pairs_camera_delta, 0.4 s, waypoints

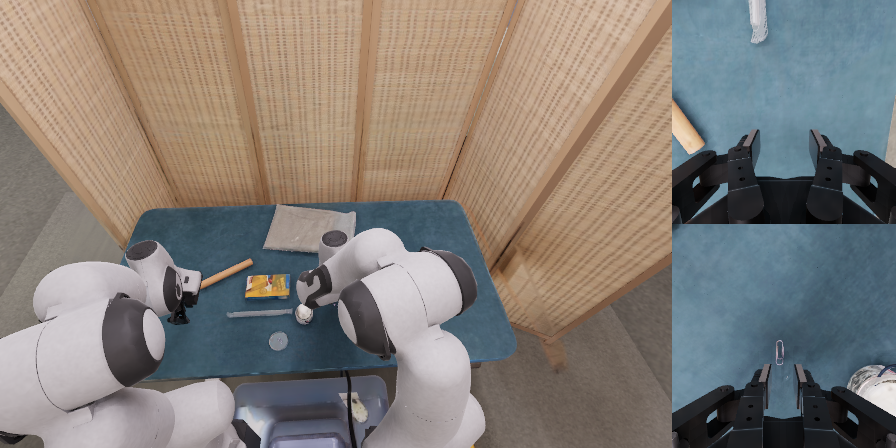R -10 249 1158, -2 64 76, -73 51 -45, 20. L -459 271 1048, -2 64 77, 6 77 -64, 44. Camera 1098, 2 -64 -77

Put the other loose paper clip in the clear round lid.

R: position x=+10 y=+25 z=+15 rotation rx=+0.0 ry=+0.6 rz=+0.8 grip=-1 | L: position x=+0 y=+0 z=+0 rotation rx=+0.0 ry=+0.0 rz=+0.1
